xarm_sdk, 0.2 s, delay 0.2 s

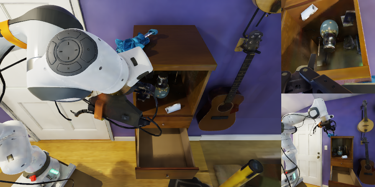R 460 280 16, 0 62 -78, -100 -3 -2, 87. Camera 624 -75 401, -26 64 -72, 92 38 0
arm.set_servo_cartesian([460.3, 279.8, 16.2, -178.6, 38.5, -87.4])
arm.set_gripper_position(850)

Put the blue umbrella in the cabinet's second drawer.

arm.set_servo_cartesian([413.1, 356.3, 99.0, -180.1, 36.8, -93.9])
